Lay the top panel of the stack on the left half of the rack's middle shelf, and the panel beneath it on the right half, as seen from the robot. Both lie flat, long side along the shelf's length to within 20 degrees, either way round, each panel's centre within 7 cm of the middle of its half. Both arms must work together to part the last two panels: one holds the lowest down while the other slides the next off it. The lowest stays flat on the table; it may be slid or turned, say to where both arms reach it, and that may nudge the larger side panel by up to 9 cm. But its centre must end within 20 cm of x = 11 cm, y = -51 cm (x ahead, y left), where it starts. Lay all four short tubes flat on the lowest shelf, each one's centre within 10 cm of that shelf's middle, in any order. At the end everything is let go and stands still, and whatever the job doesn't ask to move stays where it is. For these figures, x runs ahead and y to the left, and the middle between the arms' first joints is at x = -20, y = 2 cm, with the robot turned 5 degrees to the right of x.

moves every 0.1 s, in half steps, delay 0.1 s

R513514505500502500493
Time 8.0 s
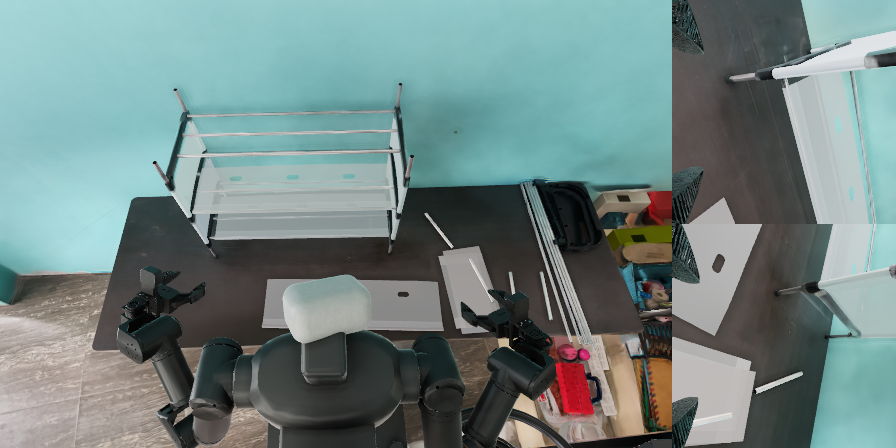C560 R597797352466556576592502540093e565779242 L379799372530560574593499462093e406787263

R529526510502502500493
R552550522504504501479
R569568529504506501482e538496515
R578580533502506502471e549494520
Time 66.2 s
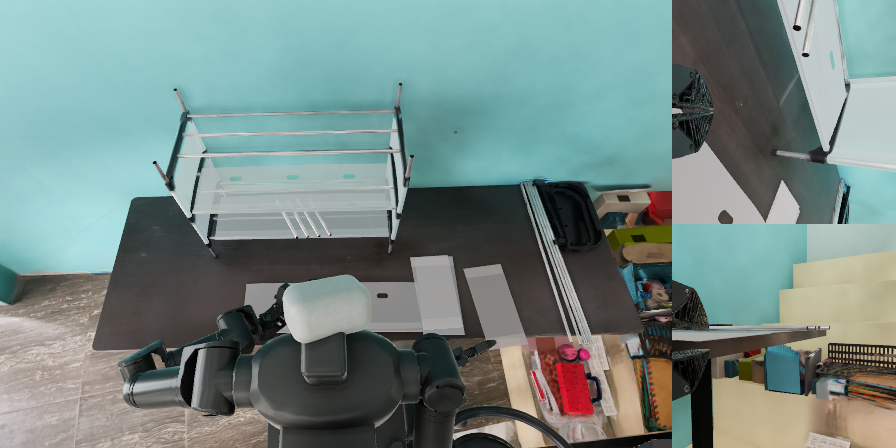C560 R624840323593506535494600498008e549782243 L473817374554539574581500441000e370760283

R498466509500496498493 L356490515496470503500e456426466
R495448503 L364490514499472504500e464428473
R496434501 L396494511498478502500
R498434502e539480480 L430498506498486502500
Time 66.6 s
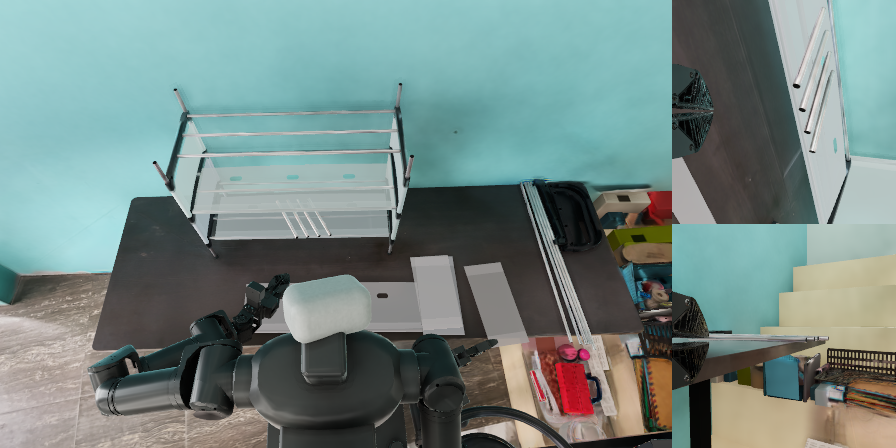C560 R624831323593505536495600498002e555780240 L447814378538541583591500458000e363747278

R498462502e532488489 L465502501498494502500
R497482507 L487502499
hold
hold
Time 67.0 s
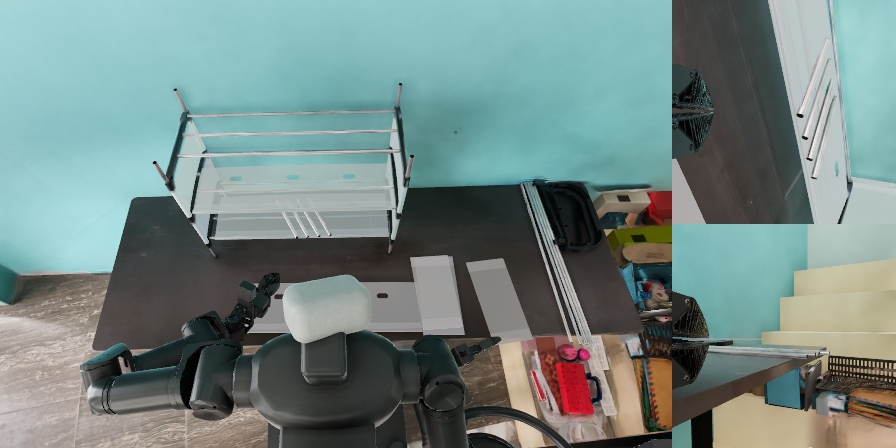C560 R624827323593505537495600498002e559778238 L443814378536542584592501460000e361743278

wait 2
R483492506498490500499
R466484511498480502499
R431472520497462505499
R406462528495448505499
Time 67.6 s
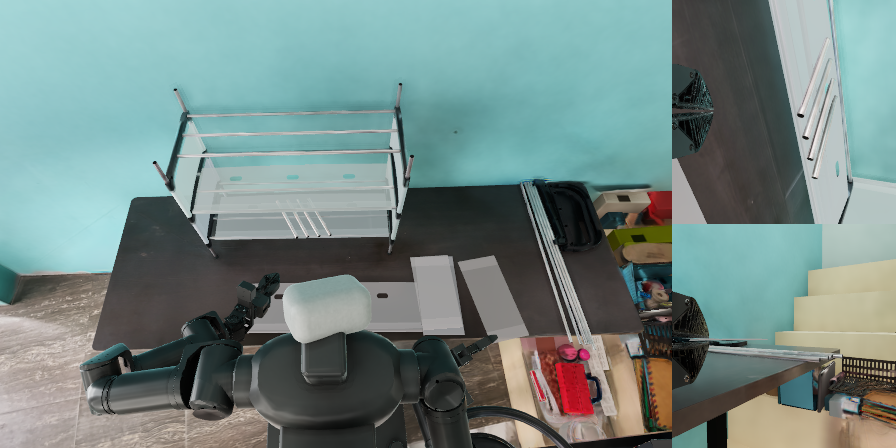C560 R617823326587506549495600497002e566771233 L443814378536542584592501460000e361743278

R386456530493436507499
R378454531492430510499
R375452530492428510499
R375452528491428508499
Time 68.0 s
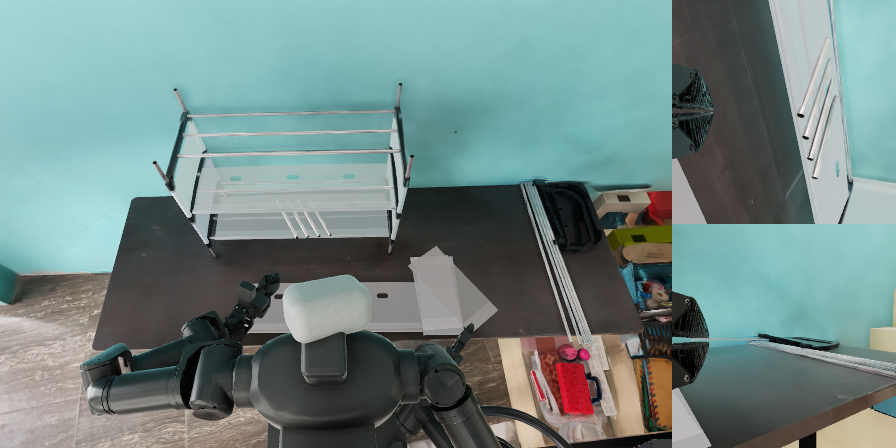C560 R594813334554513583492599490002e584754228 L443814378536542584592501460000e361743278

R378448531495432505499
R379446535497436505499
R386440542503442505499e573438554
R389434547509446504499e559452557
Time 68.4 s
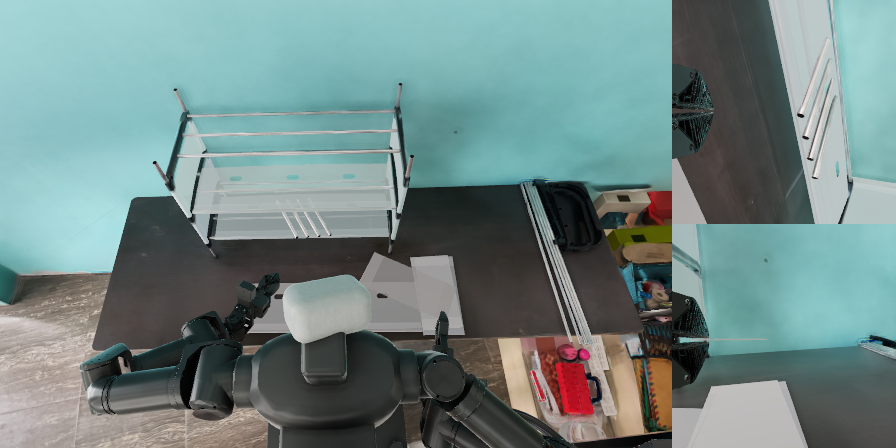C560 R570801342511515598494599486002e604738237 L443814378536542584592501460000e361743278

R401430553515452501499
R402426559516456501499
R405422565523460501499
R406418568527464503499e516524548
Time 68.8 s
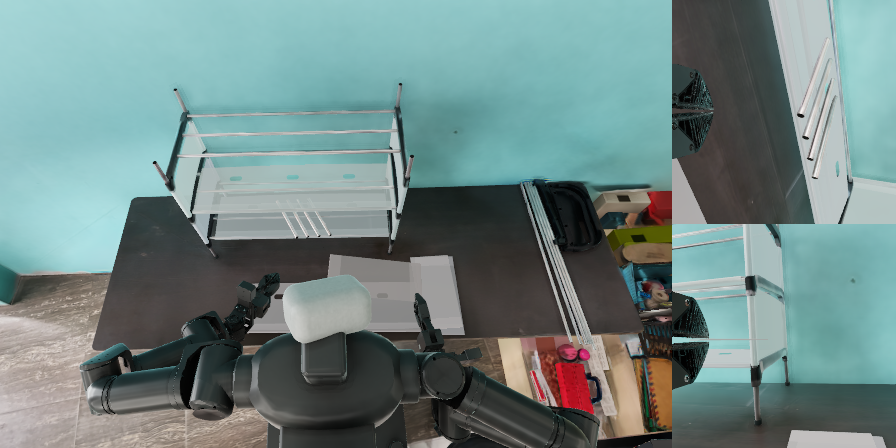C560 R550787353479504598496600495002e613734249 L443814378536542584592501460000e361743278

R411418572529466502499e507534542
R415418573529466500499
R415418573527468501499
R413418573525470501499
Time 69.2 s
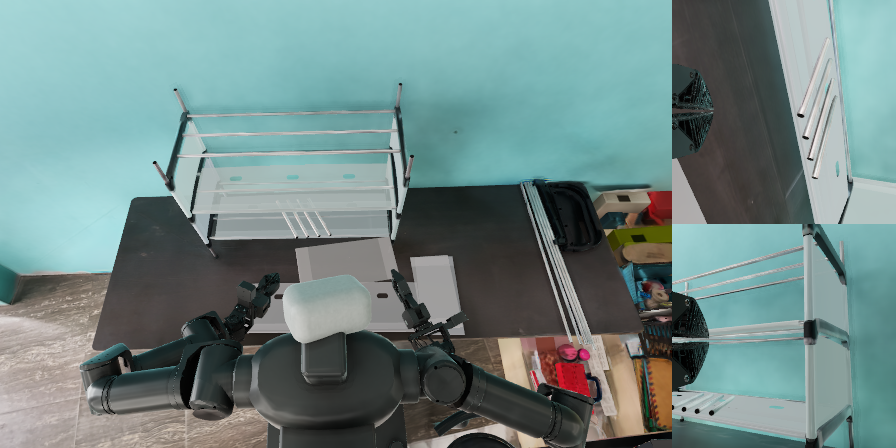C560 R531772366456486589493599512002e614742259 L443814378536542584592501460000e361743278

R410428576516478499499e476582542
R406434579507484496499e459600539
R400438578495492497499
R398442580487500495499
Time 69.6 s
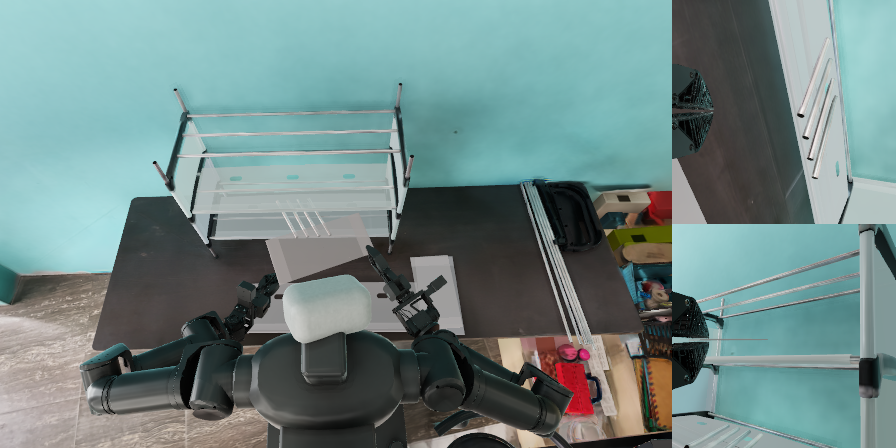C560 R513762382445487583495599512002e606759270 L443814378536542584592501460000e361743278

R391444576480504494499
R389448576474506493499
R387452575474508495499
R385454575474510495499e317574632
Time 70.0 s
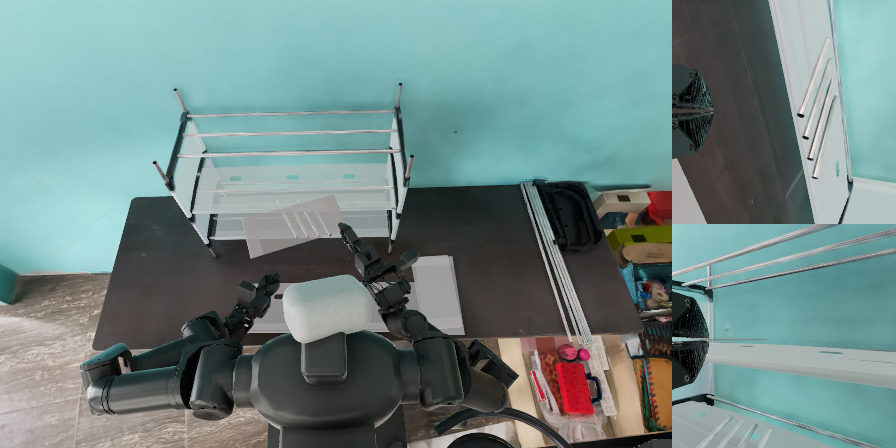C560 R492755397450508586502600492002e582780288 L443814378536542584592501460000e361743278

R388470572481514496499e318542615
R395478573487518499499
R400500570491520498499
R406504567498522498499
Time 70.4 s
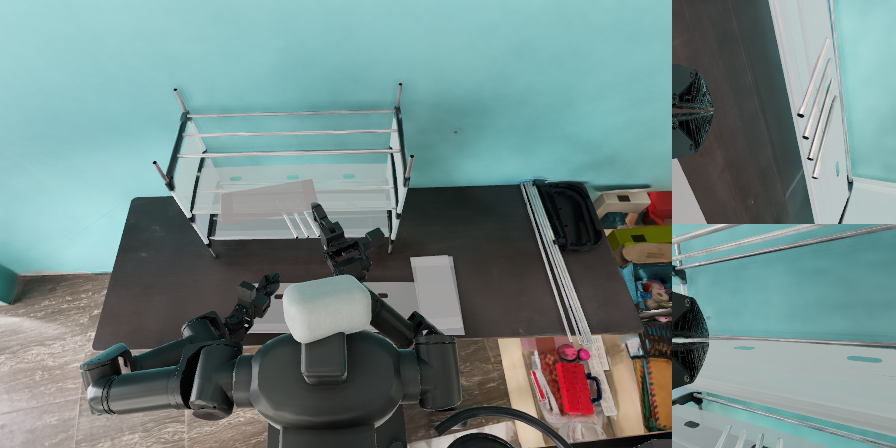C560 R472752412462519591503598481002e551785309 L443814378536542584592501460000e361743278

R416514558498522498499e417452591
R423516553498520500499e462410643
R448510533505510495499
R470508514509502492499
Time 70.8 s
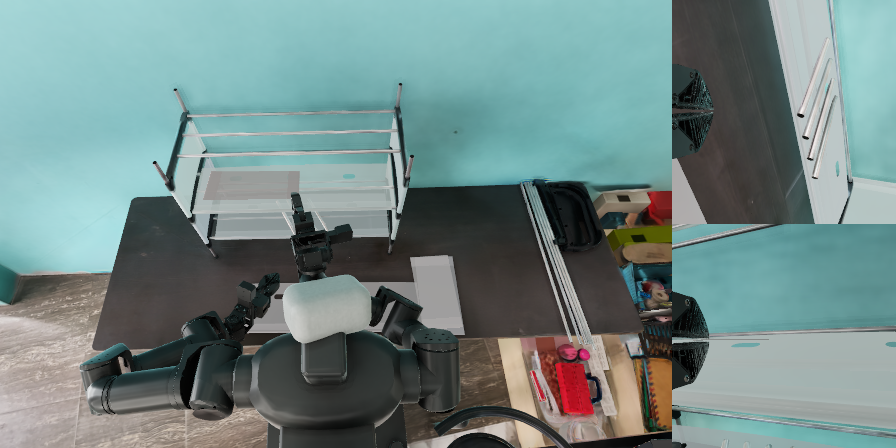C560 R459755422475520595499598480002e537778324 L443814378536542584592501460000e361743278

R491516504
R496506503
hold
hold
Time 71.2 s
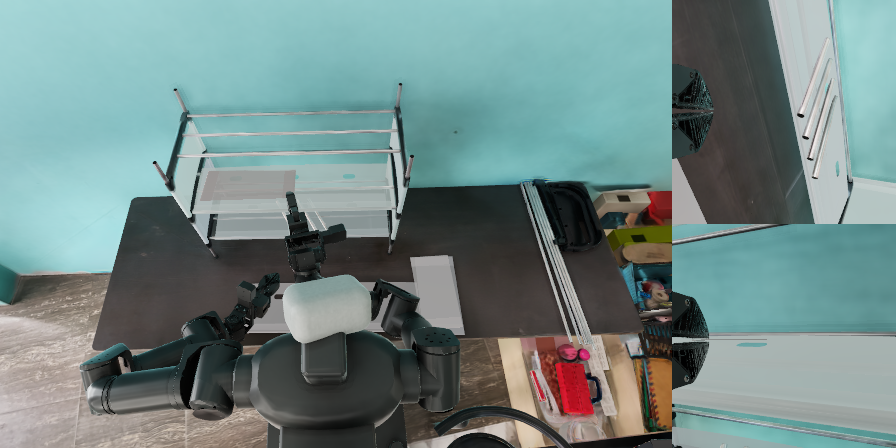C560 R458757422475519595500598480002e536775327 L443814378536542584592501460000e361743278

hold
R500498500500500500514
R500500500500500500508
R500500500500500500506
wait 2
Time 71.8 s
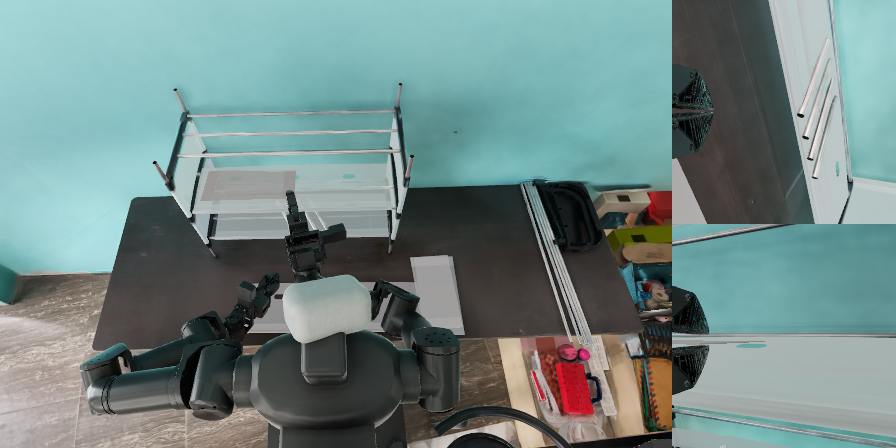C560 R458757422475519595500598480009e537774328 L443814378536542584592501460000e361743278

hold
R498502498486494493505
R498506498472488485505
R504504491468486484511
R509500486470488484509e529452551
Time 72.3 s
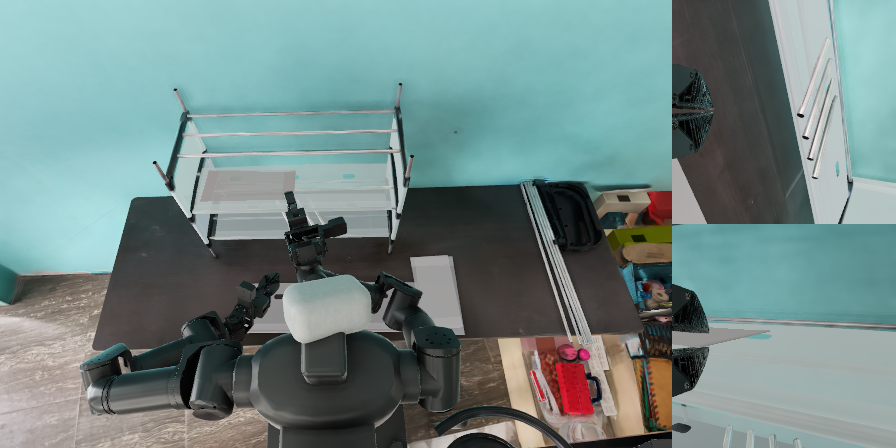C560 R457759421471536589510593465013e539771332 L443814378536542584592501460000e361743278

R517496464484494491506e533468532
R524492446
R546510435498500500510
R575522438495504503509
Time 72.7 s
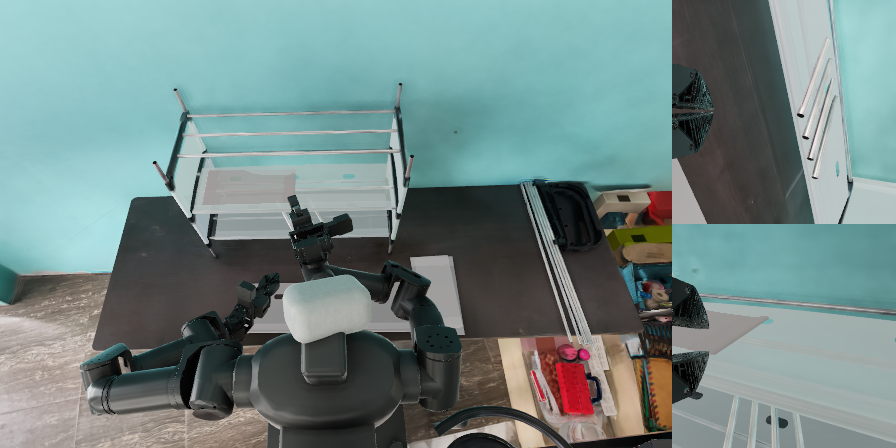C560 R463758412471544585514590459021e547768335 L443814378536542584592501460000e361743278

R602534442489508506519 L524502497500508500500
R613538442487508507515 L545504493498516502500
R621538444487510507522 L583504487498528502500
R621536444489510506516e585540415 L612504481498538502500
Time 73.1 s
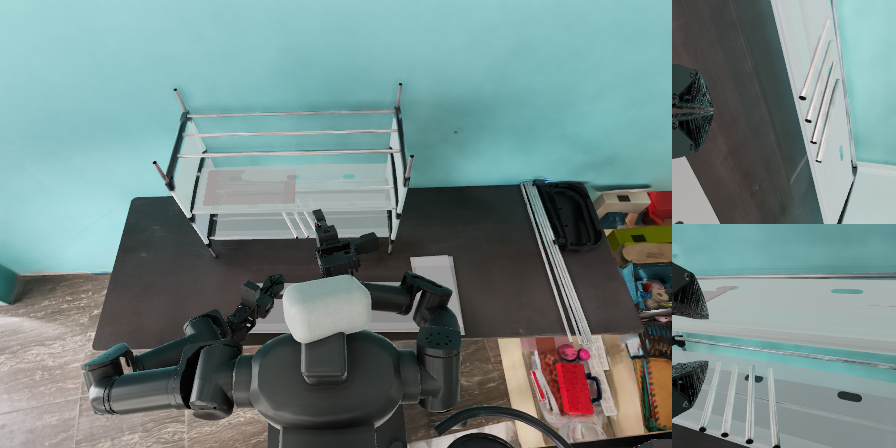C560 R485765401474549583507587451041e563773327 L452816376544544578586502450000e363747280

R619538445487512507520e577544400 L630504479496542501500
R623546444485516507514 L635504480496542501500
R624548446485520505515 L637502480498542500500e554582526
R621550444484522503510e559514400 L638504476498540502500e564584532
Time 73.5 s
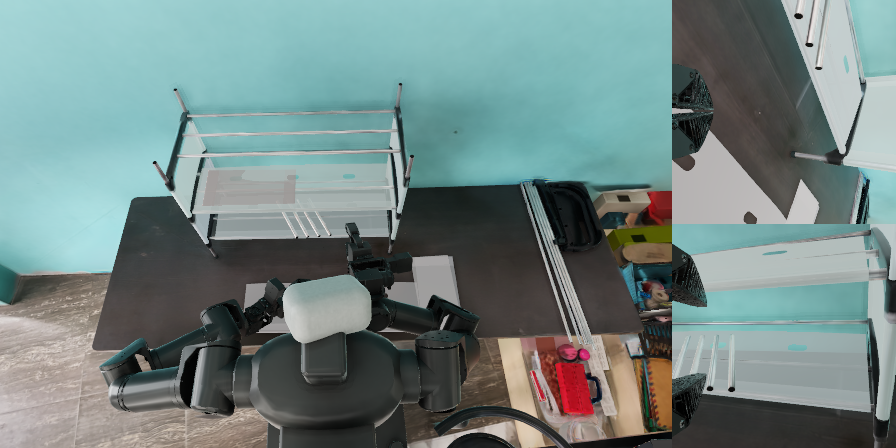C560 R509774390481556581498582443062e577779309 L478818370565547559566501425000e370759284

R618554447482526502508e526534368 L634506476500532500500
R620560447480530502505 L637506472500530500500
R622566446480534502500 L635516460496528501500
R620566447480534500500 L637514459498526500500
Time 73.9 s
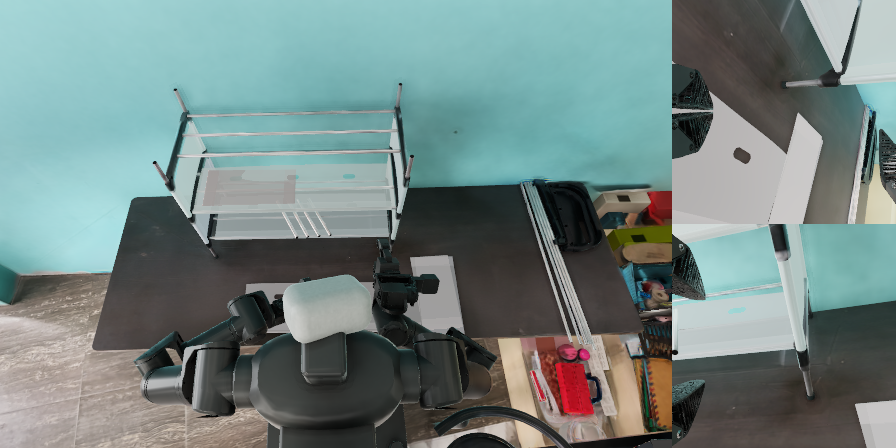C560 R532784380495565576485575435069e582782286 L504820364576549543549501413000e385774291

R612570440479530498500e491502377 L636516456498522502500e596558531
R611570436481528498500e505484387 L635516452498520502500e601554526
R599574424485520497500 L635514450498518500500
R591576418489514496500 L633518450500518500500
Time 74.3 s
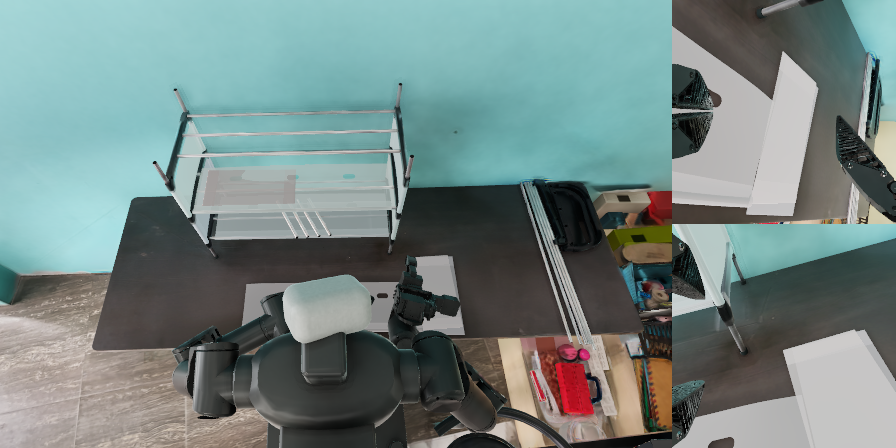C560 R553798368509573568473567431070e586778264 L530824356580551532536501407000e403783298

R574582405491504494508 L632520448500518502500
R565582399494496491508e581372399 L632522446498518502500
R553584391494490491511e567350398 L630520447498518502500
R552584385494488491507 L628522449498518502500e613506515
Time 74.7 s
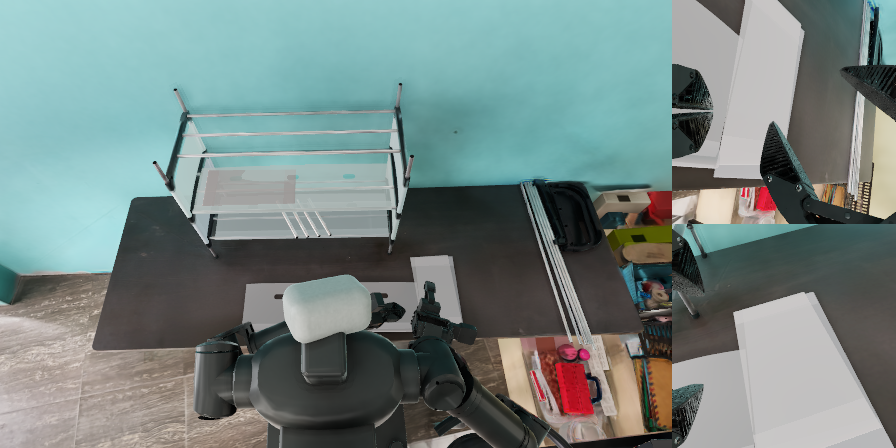C560 R566814351512574567477567430077e599757246 L556828346583552522525501403000e423788303

R553584383496486491509 L611530444500514502500e600504500
R556584384496486489506 L596538439500508500500
R557586409496490489507e484430450 L564540446
R548584435496492491505e481474469 L544534456
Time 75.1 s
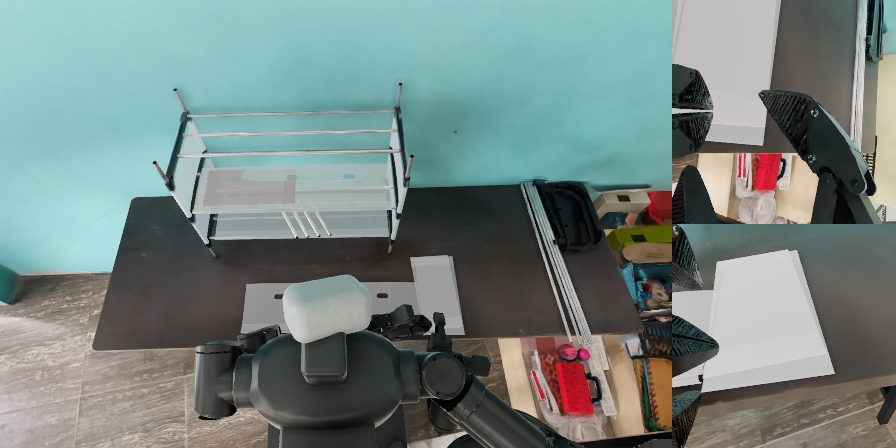C560 R574830331509574567488568427086e603736234 L575834335584552516518501402000e438788303

R536578495499496494500 L520526479
R525574540 L508524490
R511554561 L502520500
R504540550 L502518498e501496514
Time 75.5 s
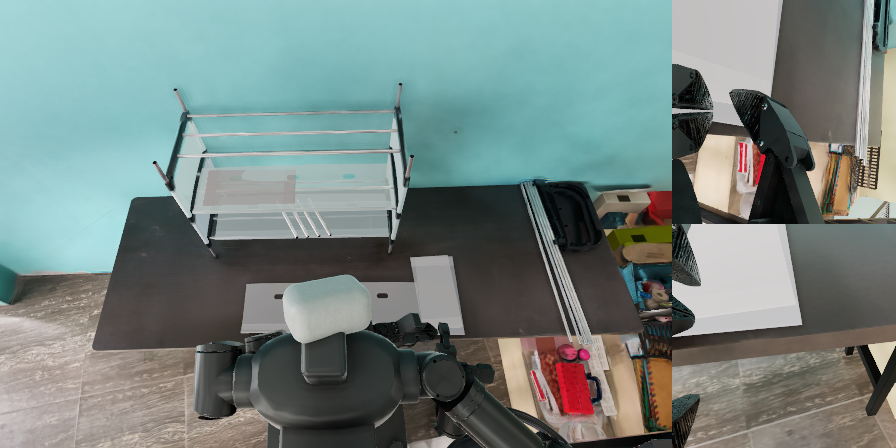C560 R579844334510574567490567427089e601741234 L577839334584552516519501402000e442788301

R499530527 L501510496e499494516
R499524513 L498508500
R500518502 L496508501
R500514502 L496508501
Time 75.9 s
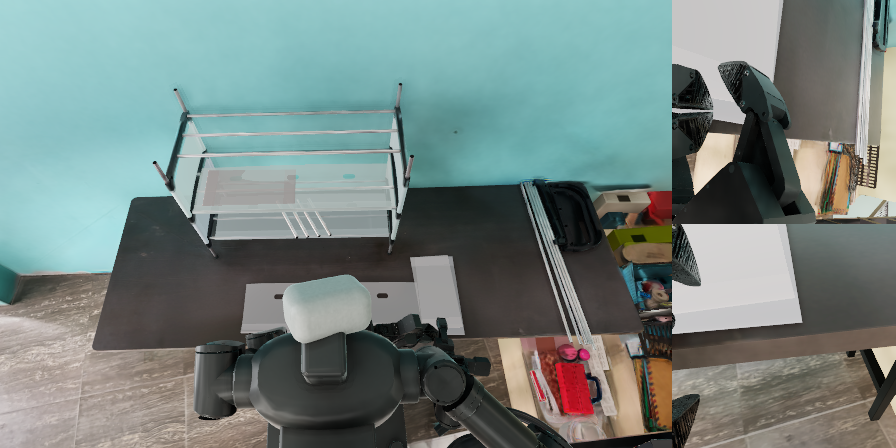C560 R580849338509573567491568427089e600747237 L578839333584551516518501402000e442788303

R500510498 L496508501
R499508494 L496508501
R498506492 L496506501
R499506494 L496506501
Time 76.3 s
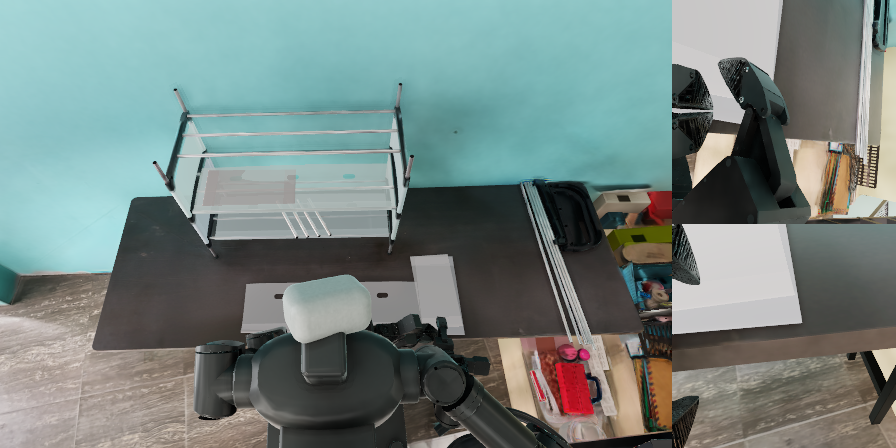C560 R580850339510573568491568428092e600748238 L578839333584551516518501402000e442788303

R499506494 L496506501
R499506494 L498506500
R499506494 L498506500
R499506494 L498506500
R499506494 L498506500
R499504494 L498506500
R499504494 L496506499
R499504494 L496506499
R499504494 L496506499
R499504494 L496508499
R499504494 L496510499
R511504494 L496510499
R524504495 L496510499
R534504497 L496510499
R540504498 L496510499e499496515
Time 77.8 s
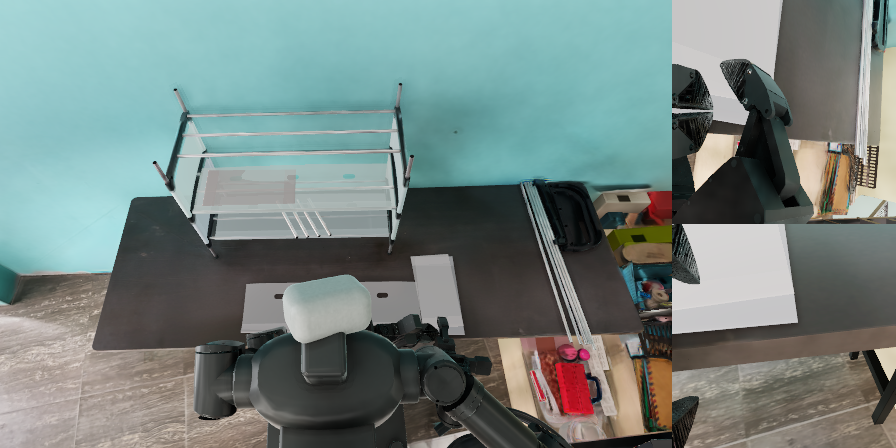C560 R582850339508573568490568428092e601746238 L578839333584551516518501402000e442788304

R540504496 L496510499e499494516
R542504495 L496510499
R542504495 L496510499
R540504498 L496510499
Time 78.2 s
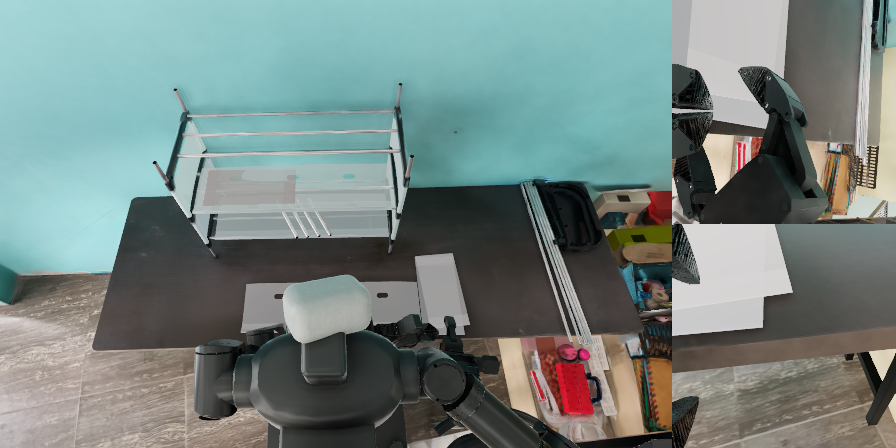C560 R588850339508573568490568427092e603744238 L578839333584551516518501402000e442787305

R532504495 L496510499
R532504495 L496510499
R534504495 L496510499
R540504496 L496510499
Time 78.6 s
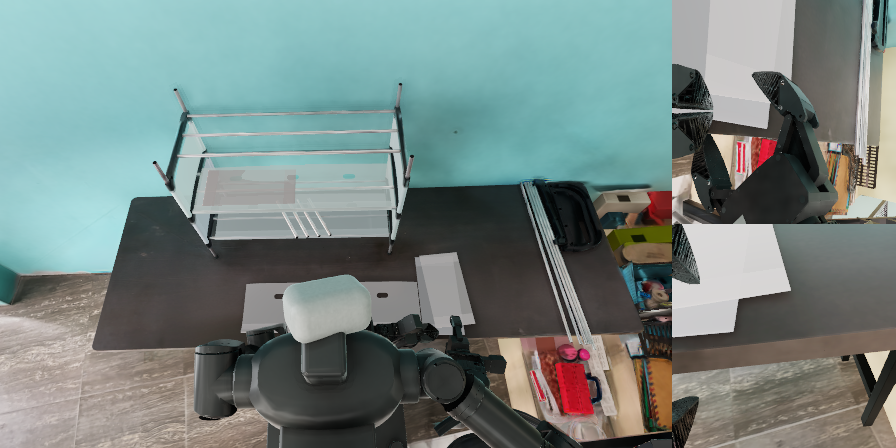C560 R593850340508573568490568428092e604742239 L578839333584551516518501402000e442787306

R540504496 L496510499e499494515
R542504497 L494510499e497494515
R542504497 L493510497
R542504495e499494494 L493510497
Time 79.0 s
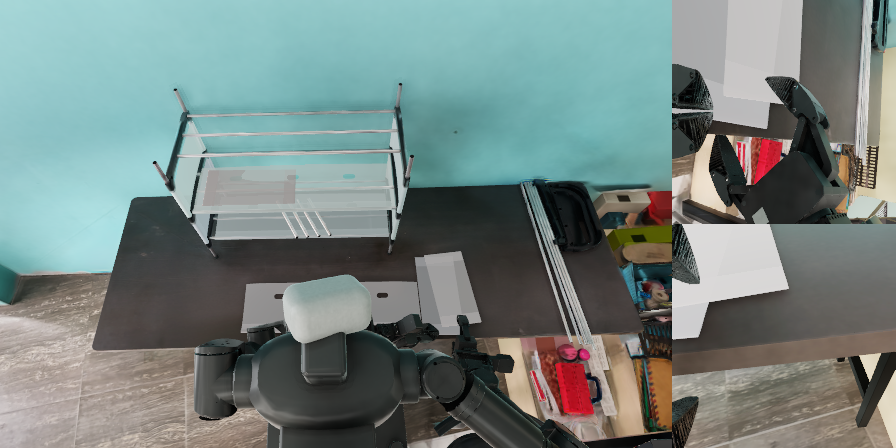C560 R599850340508573568490568428092e605740239 L578839333584551516518501402000e442786307

R540504496e497496495 L493510497
R532504495 L493510497
R531504490 L493510497
R531504483 L493510497
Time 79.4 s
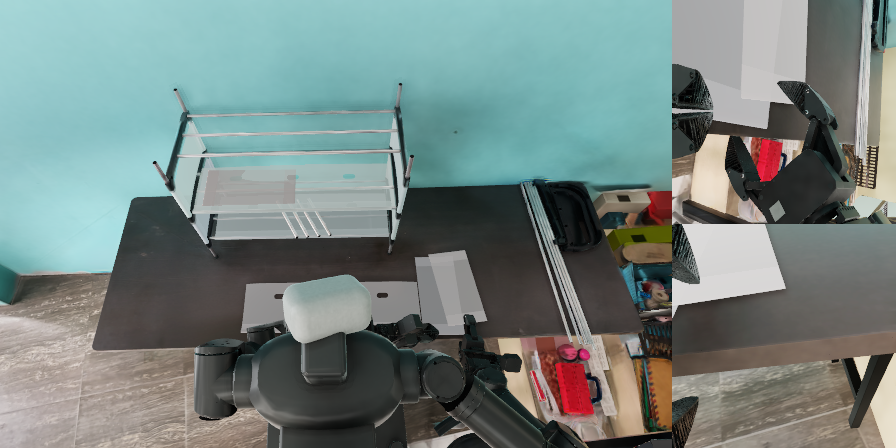C560 R603850340508573568491568428092e605739239 L578839333584551516518501402000e442786307

R537504480 L493510497
R537504480 L495510497e499496513
R537504480 L495510497e499494513
R537504482 L495510497
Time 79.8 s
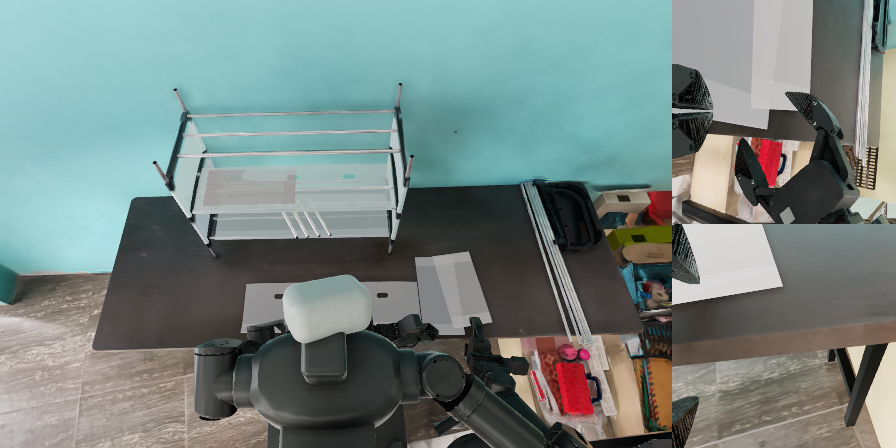C560 R609850338508573568491568428092e606737238 L578839333584551517518501402000e441786308

R537504480 L493510497
R529504484 L493510497
R529504484 L495510497
R531504483 L495510497
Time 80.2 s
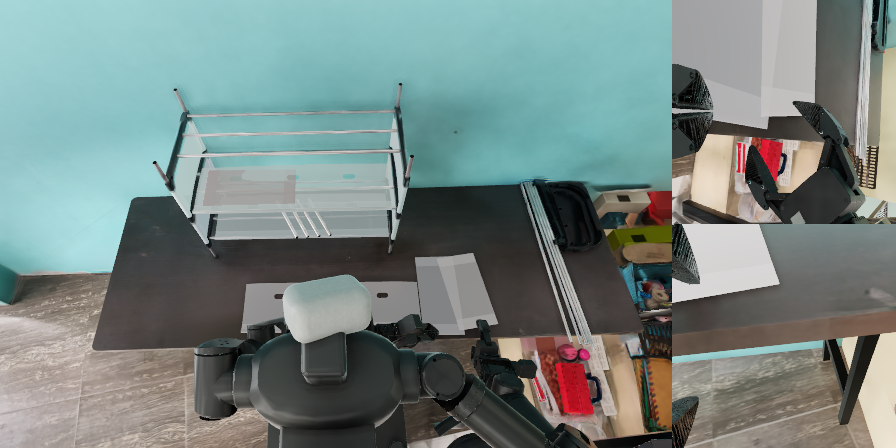C560 R613850336508573568490568428092e606735238 L578839333584551517518501402000e441786309

R539504480 L495510497
R539504480 L495510497
R537504480 L495510497
R537504480 L495510497
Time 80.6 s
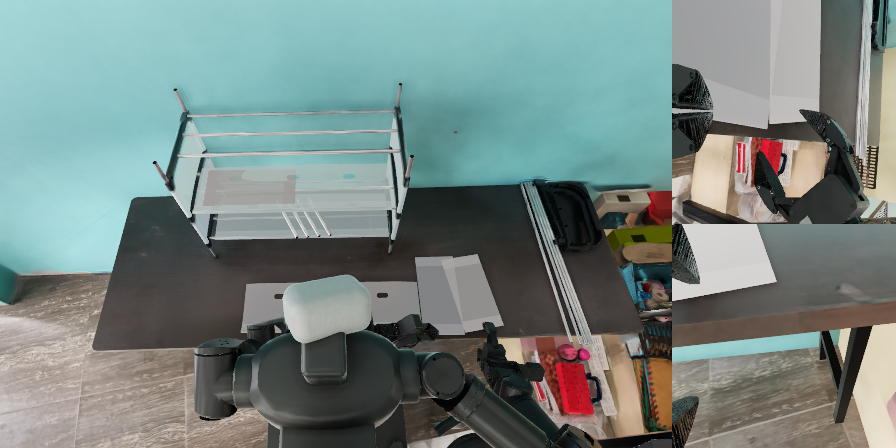C560 R619850333508573568490568428092e606734238 L578839333584551517518501402000e441786309

R535504481 L495510497
R527504484e497500495 L495510497e498496511
R527504484e497500495 L495510497e498494511
R531504483 L493510497
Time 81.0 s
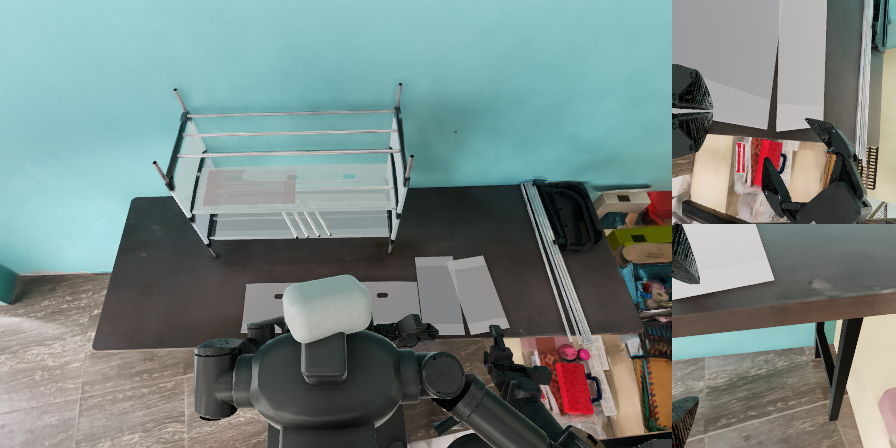C560 R623850331508573568491568428092e607733238 L578839333584551517518501402000e441785310

R533504483 L493510497
R531504481 L495510497
R527504484 L495510497
R525504485 L495510497
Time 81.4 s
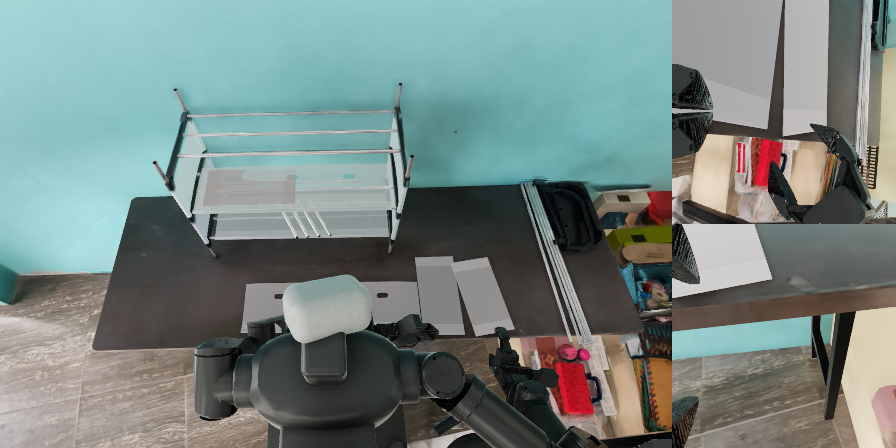C560 R628850330508573568490568428092e607733238 L578839333584551517518501402000e441785310

R523504485 L495510497
R523504485 L495510497
R521504485 L495510497
R520504486 L495510497
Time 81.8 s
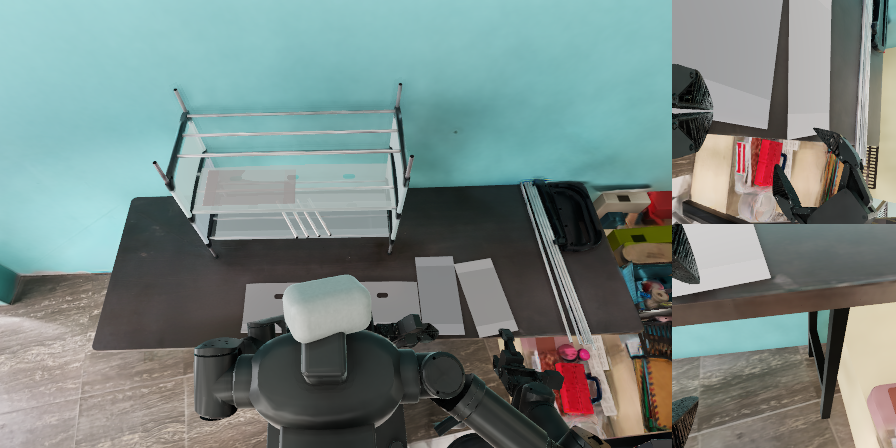C560 R631850328509573568490568428092e607732238 L578839333584551517518501402000e441785310

R516504487 L495510497
R516504489 L495510497
R516504489 L495510497
R514504489 L495510497
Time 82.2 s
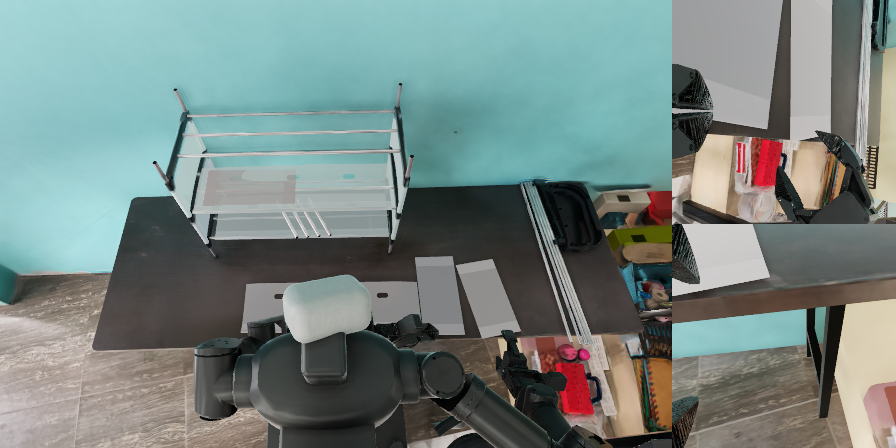C560 R633850327509573568490568428092e607732239 L578839333584551517518501402000e441785310

R510500490 L495510497
R507496493 L495510497e500496510
R505494495 L495510497e500496510
R502492498 L493510497
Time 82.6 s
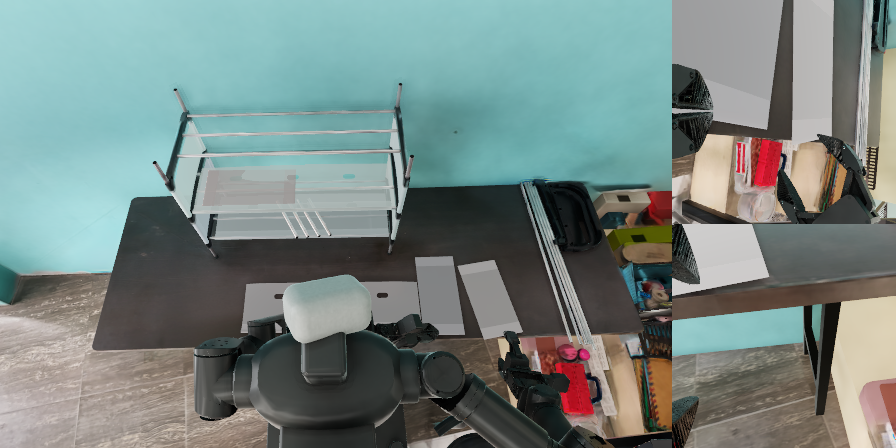C560 R634850326509574567490567427091e608731238 L578839333584551517518501402000e441785311

R500490502 L493510497
R499488504 L493510497
R499488506 L495510497
R499488504 L495510497
